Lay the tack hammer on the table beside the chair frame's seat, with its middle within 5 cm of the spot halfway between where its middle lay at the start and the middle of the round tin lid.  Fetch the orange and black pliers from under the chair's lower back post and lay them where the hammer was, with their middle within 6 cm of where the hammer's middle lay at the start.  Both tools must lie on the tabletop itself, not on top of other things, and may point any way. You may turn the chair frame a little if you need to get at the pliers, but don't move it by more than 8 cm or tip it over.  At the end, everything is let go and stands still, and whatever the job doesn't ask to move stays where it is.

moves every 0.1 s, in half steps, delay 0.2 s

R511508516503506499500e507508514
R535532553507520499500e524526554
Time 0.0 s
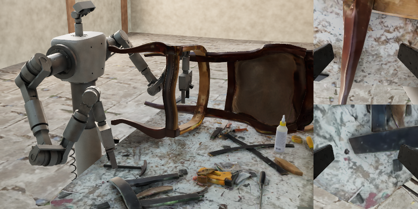C520 R450690581522597492529486405094e393675571 L546685777502600500465501406094e505665805

R559554599513534499500e538542600
R566564632516540498500e542548632
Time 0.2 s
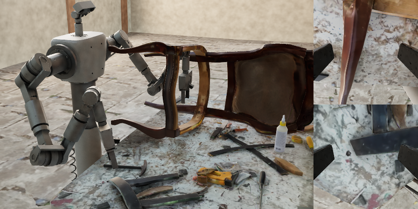C520 R452692584522597493524487404094e394677574 L546685777502600500465501406094e505665805

R561558643516540498500e535542643
R546544628513534501500e527528626
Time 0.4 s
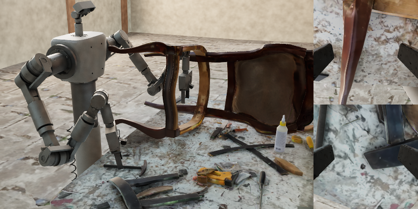C520 R459698596522598495509493401094e398682586 L546685777502600500465501406094e505665805

R528524585506520501500e517514584
R511508534500506500500e507504534
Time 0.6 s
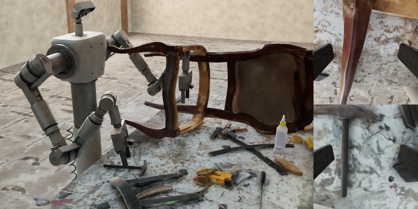C520 R465704610521598498493499400094e401686600 L546685777502600500465501406094e505665805

R502502505
hold
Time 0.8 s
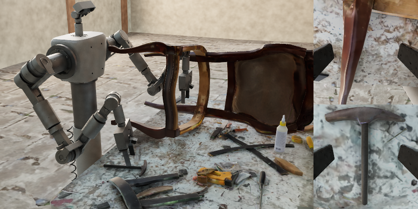C520 R467706618521598498487501401094e403687608 L546685777502600500465501406094e505665805

hold
hold
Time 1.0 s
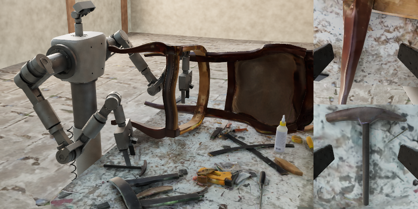C520 R467706618521598498487501401094e403687608 L546685777502600500465501406094e505665805

hold
hold
hold
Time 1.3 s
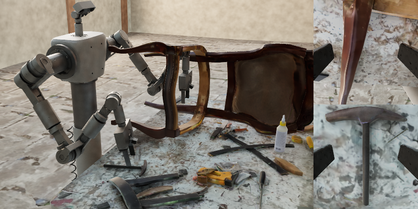C520 R467706618521598498487501401094e403687608 L546685777502600500465501406094e505665805

R493508501501500498486
R484518502501500498486
R487516501502500501495
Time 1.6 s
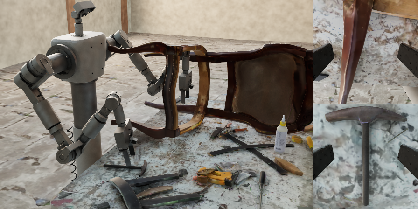C520 R467707618521598498487501401090e402687609 L546685777502600500465501406094e505665805

R488516501500500500484
R484520502500500500485
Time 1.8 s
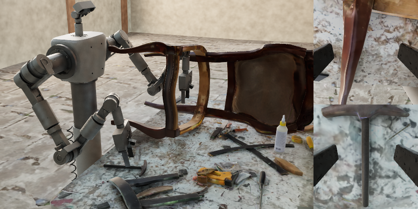C520 R465708618521598498487501401082e400689609 L546685777502600500465501406094e505665805

R487516501500500500495
R488516501500500500484
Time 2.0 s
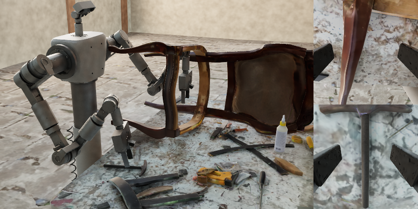C520 R464710618521598498487501401070e398689609 L546685777502600500465501406094e505665805

R486520502500500500484
R487516501500500500495
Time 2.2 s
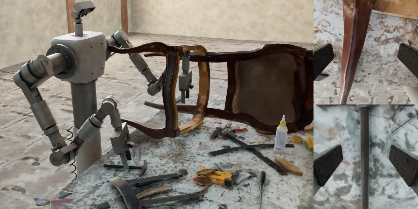C520 R463712618521598498487501401063e395690609 L546685777502600500465501406094e505665805

R487516501500500500484
R484520502500500500484
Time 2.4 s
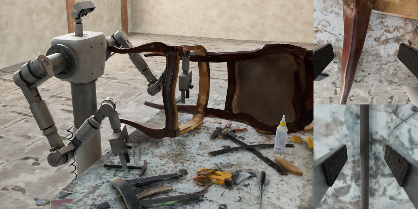C520 R461714618521598498487501401054e393691609 L546685777502600500465501406094e505665805

R488516501499500502495e483504490
R493510501e490502489
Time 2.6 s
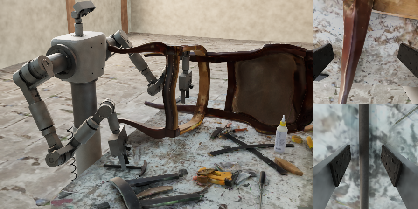C520 R460716619522598498487501401041e390692609 L546685777502600500465501406094e505665805

R493508501
R496506500
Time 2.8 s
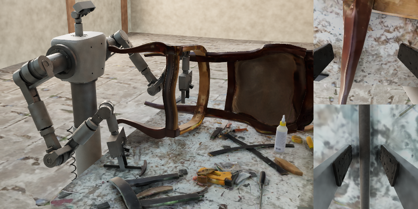C520 R459717619521598498487500401039e388693608 L546685777502600500465501406094e505665805

hold
R499500502500500500461
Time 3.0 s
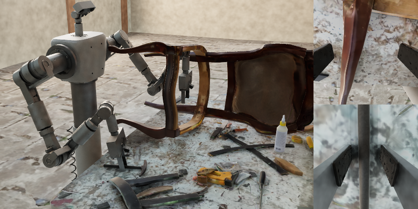C520 R458718619521598498487500401039e388693608 L546685777502600500465501406094e505665805

R500500500500500500461
R500500500500500500482
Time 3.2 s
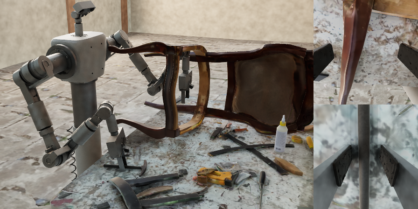C520 R458718619521598498487500401019e388693608 L546685777502600500465501406094e505665805

R500500500500500500486
R500500500500500500486
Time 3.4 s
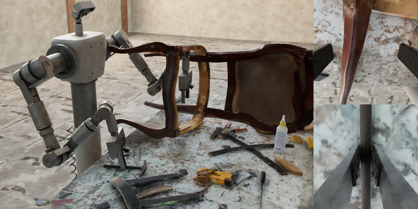C520 R458718619521598498487500401015e387693608 L546685777502600500465501406094e505665805

R499500502500500500486
R500488500
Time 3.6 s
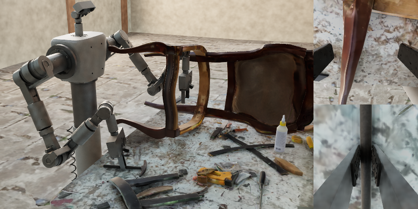C520 R458718619521598498487500401015e388693608 L546685777502600500465501406094e505665805

R500476500
R500476500
R506476501501498498490
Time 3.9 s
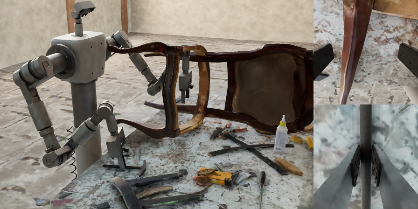C520 R458717619520598497487500401015e388693608 L546685777502600500465501406094e505665805

R512476499501494498490
R512474497500492500490
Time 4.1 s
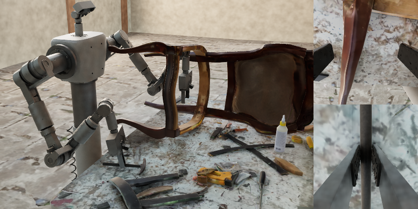C520 R458714619520598498488500401015e391692607 L546685777502600500465501406094e505665805

R512474499500494500490
R512474499500494500490
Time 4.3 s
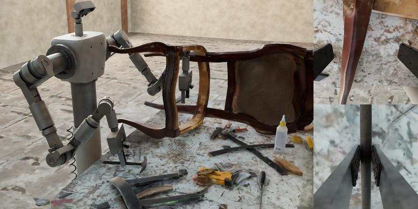C520 R459711618520598498491500400015e394690606 L546685777502600500465501406094e505665805

R510480498e523486482
R512480497500494500490e522486479
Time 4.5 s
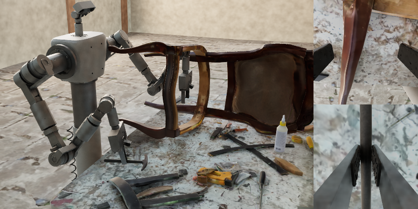C520 R460709618520598499492500400015e396689606 L546685777502600500465501406094e505665805

R515478496500492500490
R517478497
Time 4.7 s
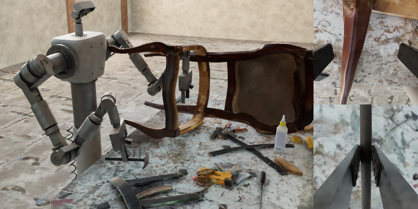C520 R461707618521598500494501400015e399688604 L546685777502600500465501406094e505665805

R517478497500496500490
R519476497500494500490
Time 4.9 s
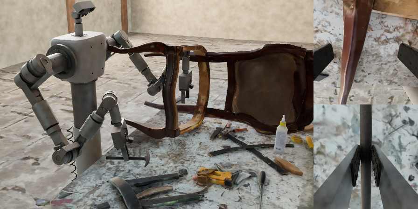C520 R463705618520598500496501400015e402686603 L546685777502600500465501406094e505665805

R519476497499494497490
R515480496499494497490e521482478
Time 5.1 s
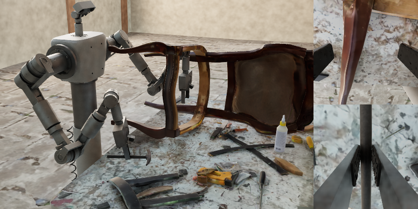C520 R465702617520598500498501400015e405685602 L546685777502600500465501406094e505665805

R508490497e513488482
R503496499
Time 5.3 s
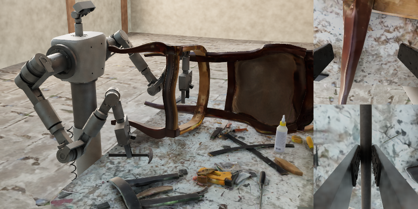C520 R466700617521598501500501400015e407683601 L546685777502600500465501406094e505665805

hold
hold
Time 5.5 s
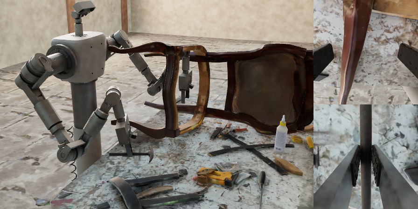C520 R467699617521598501501501400015e408682599 L546685777502600500465501406094e505665805

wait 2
R506500501e504498500
R520500504502496501490e512494503
R540498509504490500490e522490510
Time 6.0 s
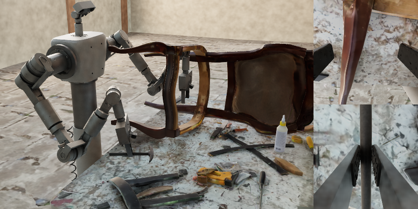C520 R467699617521598501501501400015e408682600 L546685777502600500465501406094e505665805

R558498513504486500490e531486514
R572500519504484500490e539480515
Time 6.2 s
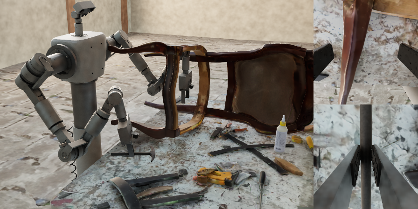C520 R470699618521598502504502400015e410681600 L546685777502600500465501406094e505665805

R583500524505480498490e546476520
R591502527505478498490e549470524
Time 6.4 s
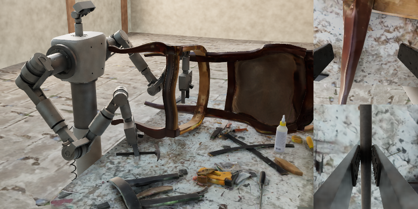C520 R479699620521598506511504401015e415679602 L546685777502600500465501406094e505665805

R597504532504476500490e554464526
R600504536503472499490e558460528
